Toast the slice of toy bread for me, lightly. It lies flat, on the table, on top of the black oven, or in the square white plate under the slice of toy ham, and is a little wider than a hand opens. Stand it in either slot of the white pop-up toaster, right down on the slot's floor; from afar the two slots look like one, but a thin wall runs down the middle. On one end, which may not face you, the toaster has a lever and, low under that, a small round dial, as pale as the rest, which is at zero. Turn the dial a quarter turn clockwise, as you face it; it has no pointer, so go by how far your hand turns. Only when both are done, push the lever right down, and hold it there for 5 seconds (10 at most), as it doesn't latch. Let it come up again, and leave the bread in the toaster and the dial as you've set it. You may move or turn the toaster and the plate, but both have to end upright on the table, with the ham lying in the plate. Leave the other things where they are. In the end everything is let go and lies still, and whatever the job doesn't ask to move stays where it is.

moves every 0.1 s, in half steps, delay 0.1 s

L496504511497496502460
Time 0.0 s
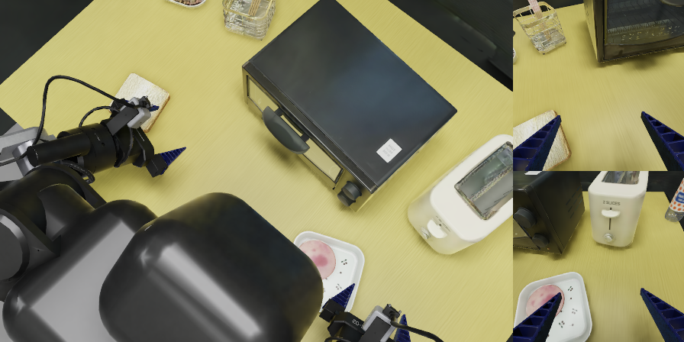C574 R552763265543554572585502448104e488704162 L452767350568557546555502417103e363687285

L491506522494492505460
L484510542488486511460
L478514554484480515472
L480512563484478515484
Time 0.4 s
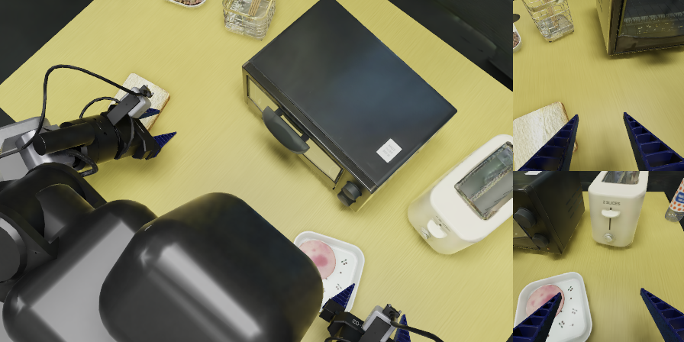C574 R552763265543554572585502448104e488704162 L448770357558566547564499423048e364689289

L479514561484478515494
L475516564484478515500
L474518565482478516500
L471518564483480518500
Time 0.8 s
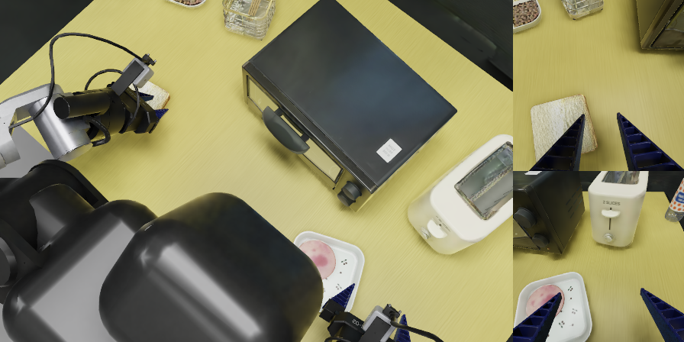C574 R552763265543554572585502448104e488704162 L443774369542579545576497435043e367692299

L473514558486482515500
L482510539490486510500
L486510531490488507500
L486510528490490507500
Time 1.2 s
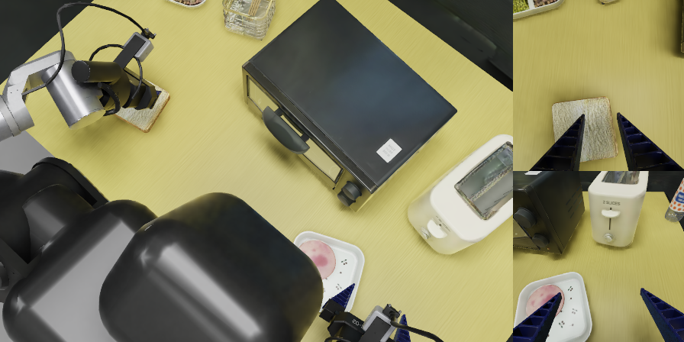C574 R552763265543554572585502448104e488704162 L438777378531585542583498444043e371694309

L486508528493492508500
L488508521495492506500
L490506517494494505500
L494504512497496502500
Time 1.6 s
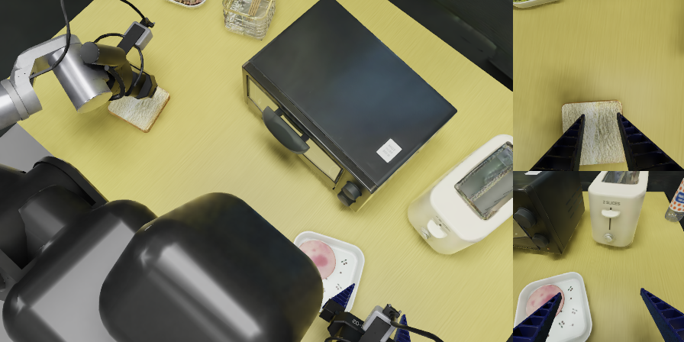C574 R552763265543554572585502448104e488704162 L436778382525589539586499449043e373694314

L494502512498496504500
L495504506497496502500
L497502510497496502500
L494504509
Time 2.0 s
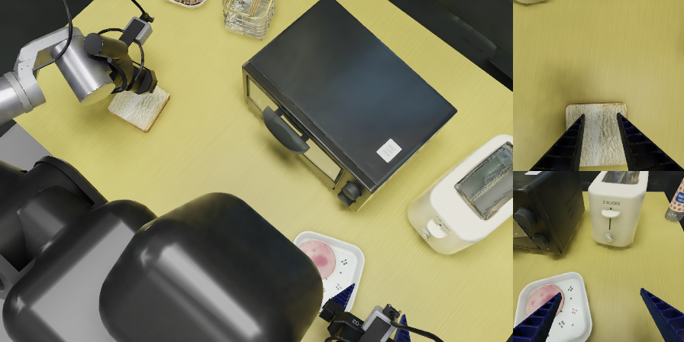C574 R552763265543554572585502448104e488704162 L435779384522590538587499451043e375694317

L496502511497498502500
L495502506
L496500505
hold
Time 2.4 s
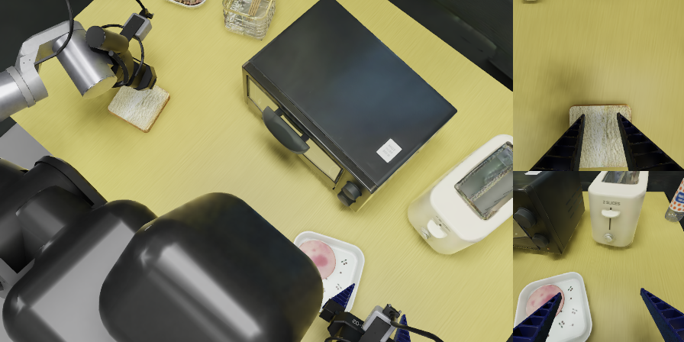C574 R552763265543554572585502448104e488704162 L434779385521590537588500452043e376694318

hold
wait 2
L504514505
L507528510
L512548516500502500500
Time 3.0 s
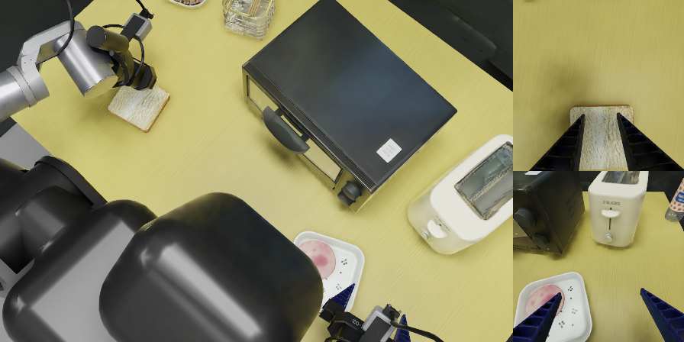C574 R552763265543554572585502448104e488704162 L434782386521591537588500452043e378696319

L514562522
L509542516
L502528503500502500500
L500526497
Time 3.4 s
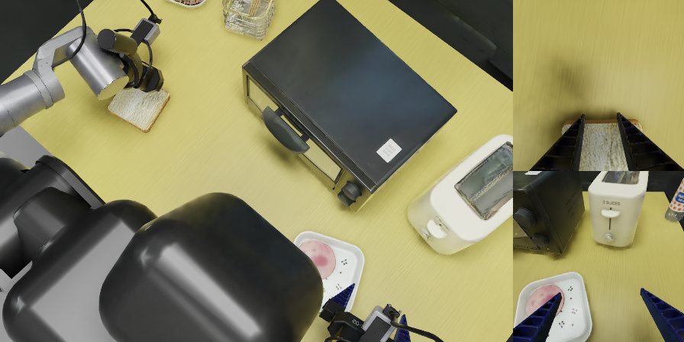C574 R552763265543554572585502448104e488704162 L436791389521590537587500450043e381701319

L484522469
L475508451
L463504435
L463502435
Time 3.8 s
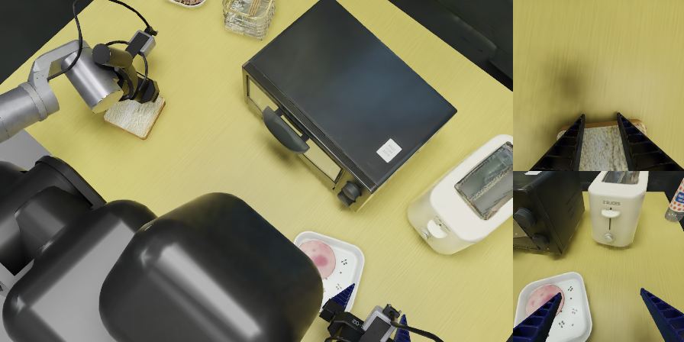C574 R552763265543554572585502448104e488704162 L432793381521590537587500450043e378700314

L474500452
L475500451
L471498445
L473502450
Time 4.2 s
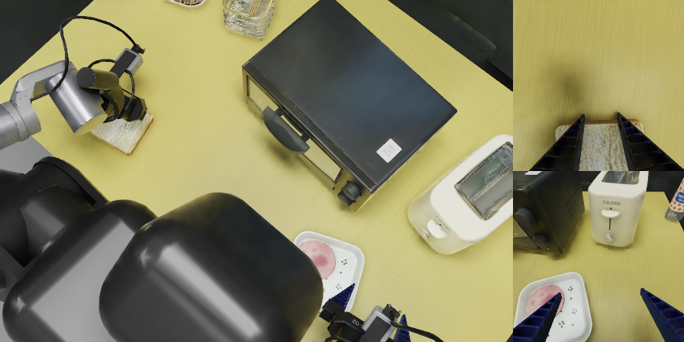C574 R552763265543554572585502448104e488704162 L425793371521590537586500450043e372697306

L474500452
L471498445
L471502449
L473502450
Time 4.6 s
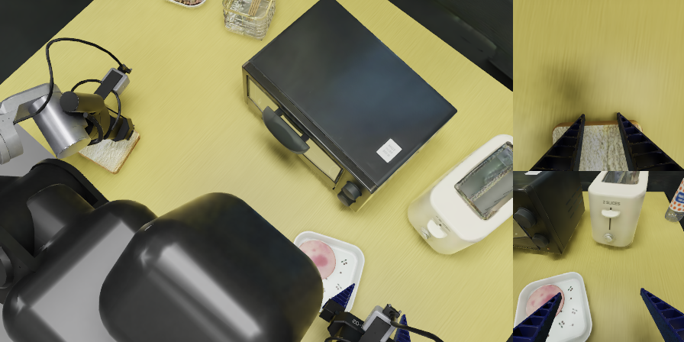C574 R552763265543554572585502448104e488704162 L420794361521591536586500450043e367693297

L471498445
L473502450
L475500456
L473498450
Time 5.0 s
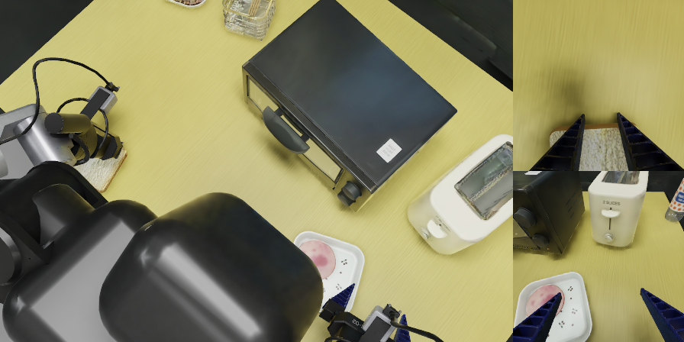C574 R552763265543554572585502448104e488704162 L415793352521590537586500450043e364690289

L475500456
L486500475
L496482491
L498468494
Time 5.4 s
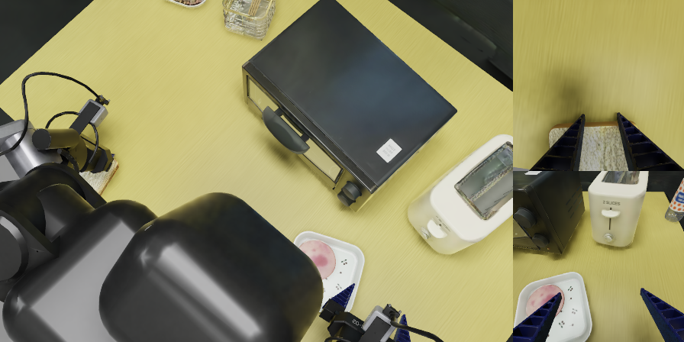C574 R552763265543554572585502448104e488704162 L411792346521591537586500450043e362685283

L497454492499496496500
L495450486501490492500
L490466470501482484500
L487482457502476476500
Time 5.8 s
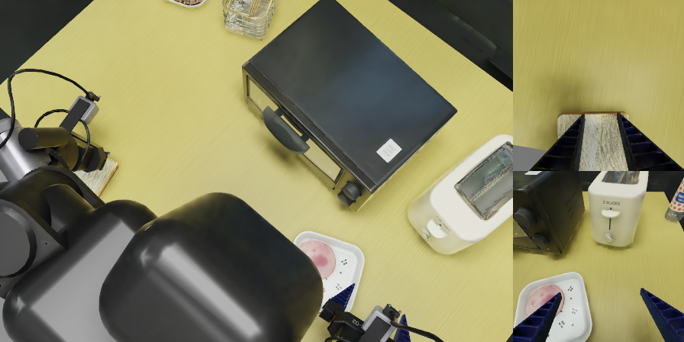C574 R552763265543554572585502448104e488704162 L411784343525589539589494456043e361679279

L481494452501472474500
L477498452501470474500
L479500453501470474500
L478500451501470474500
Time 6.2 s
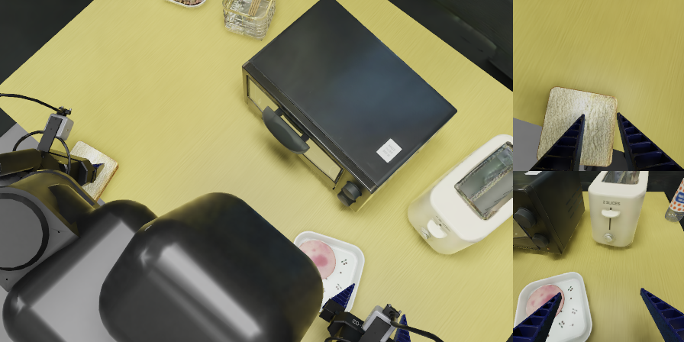C574 R552763265543554572585502448104e488704162 L408783334534582546594476474043e362673268

L481502454500472473500
L479504456498472474500
L481504459499472476500
L481506459501472474500
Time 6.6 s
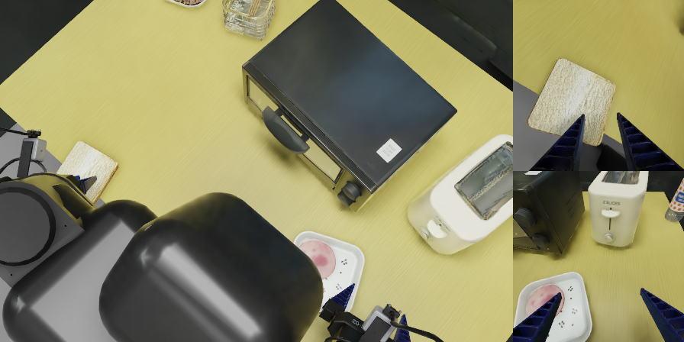C574 R552763265543554572585502448104e488704162 L405782327539574554590458493043e362670265

L484506462501472474500
L483508465499472476500
L490508473500472473500
L490510473501472472500
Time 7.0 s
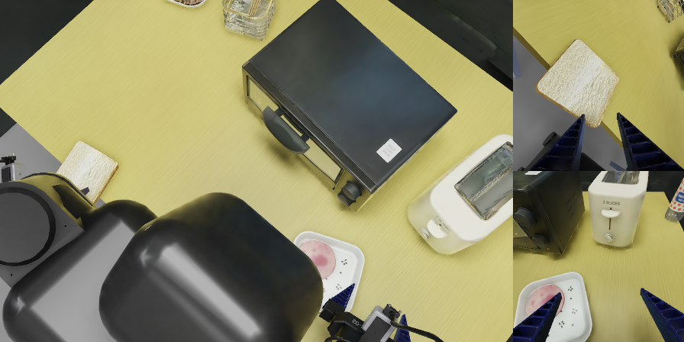C574 R552763265543554572585502448104e488704162 L402783320541566563580441510042e363671264

L492512476502472473500
L492512479501472474500
L492512483502472473500
L494514485502472473500
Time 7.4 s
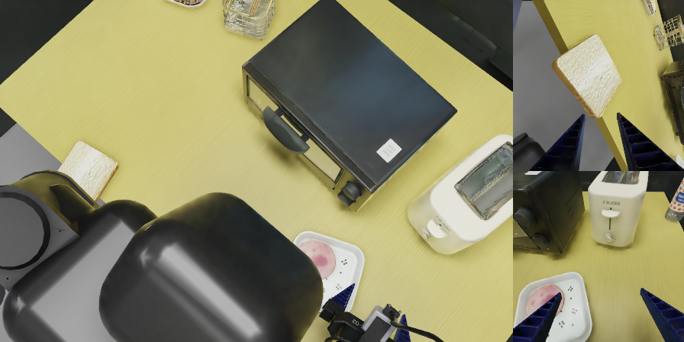C574 R552763265543554572585502448104e488704162 L400785316539557573563426524042e365678261

L495516486500472473500
L494516489502472473500
L496516491502472473500
L497516492501474474500
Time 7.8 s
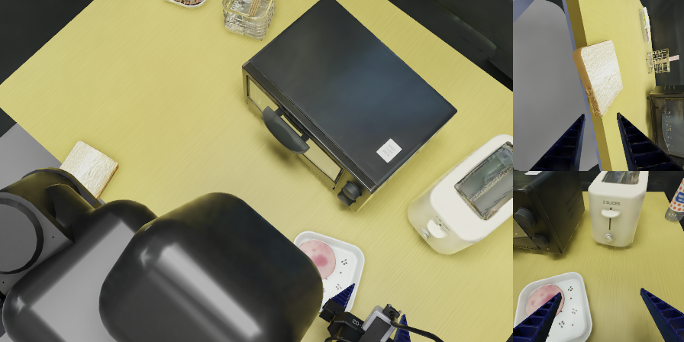C574 R552763265543554572585502448104e488704162 L399788314533548581538414535042e369687258

L498510497501484484500
L499510498500486487500
L499510498501484484500
L500512497502484483500
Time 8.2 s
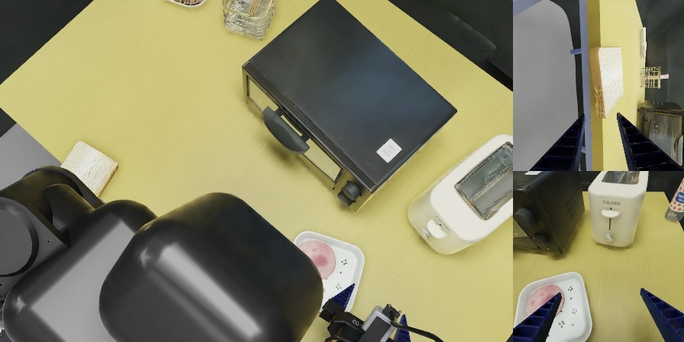C574 R552763265543554572585502448104e488704162 L399790313529545585526411538042e371692256

L499508498502488489500
L499508498500488490500
L499508498501486484500
L502506499502490489500
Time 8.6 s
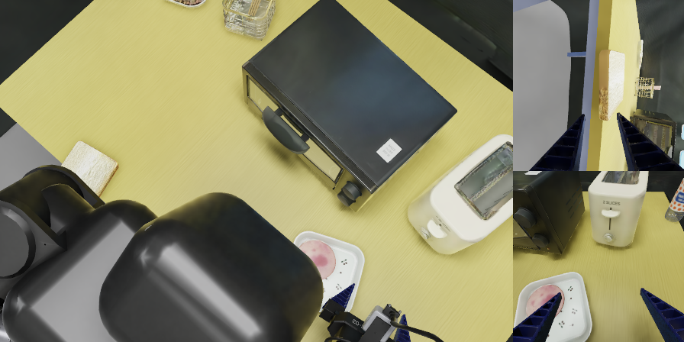C574 R552763265543554572585502448104e488704162 L398791313525541588513409539042e374696255

L502504499500496497500
L500502500499498498500
hold
hold
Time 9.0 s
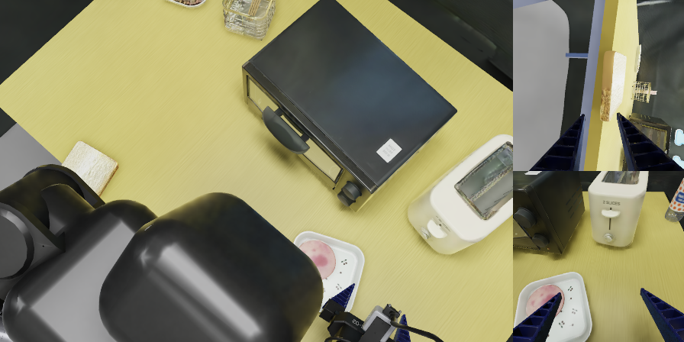C574 R552763265543554572585502448104e488704162 L398792313524541588511409539042e375697255

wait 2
L501500512
L500502523502498499500
L501502537
L503506540
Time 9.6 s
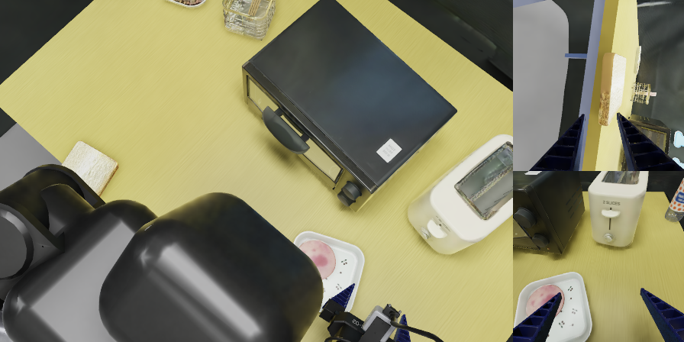C574 R552763265543554572585502448104e488704162 L398792317523541588510409540042e375698256

L505502536
L506502531
L505502524
L506502521
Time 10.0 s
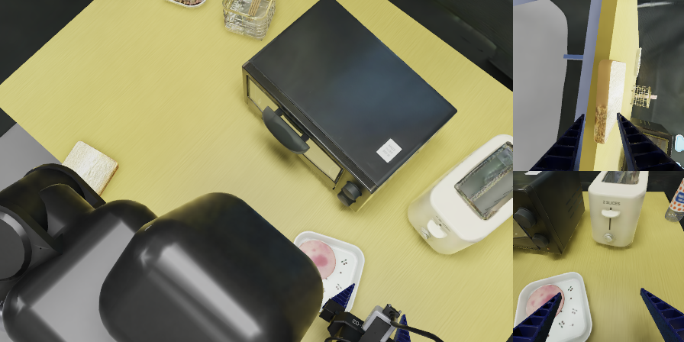C574 R552763265543554572585502448104e488704162 L399793323523541588510409539042e374699258

L503502518
L502502516
L502502513
L502500509
